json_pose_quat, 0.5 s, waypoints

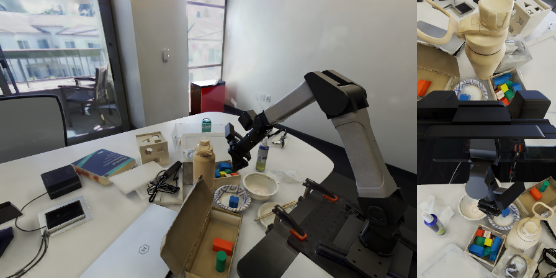R 475 -29 142, 46 41 -79, 71 -70 5, 44. Camera 45 524 637, 65 -60 -47, -67 -74 3
{"arm": {"position": [0.475, -0.029, 0.142], "rotation": [0.104, -0.870, -0.371, -0.308], "gripper": 0.044}}

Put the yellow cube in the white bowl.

{"arm": {"position": [0.523, -0.092, 0.123], "rotation": [0.160, -0.816, -0.466, -0.303]}}
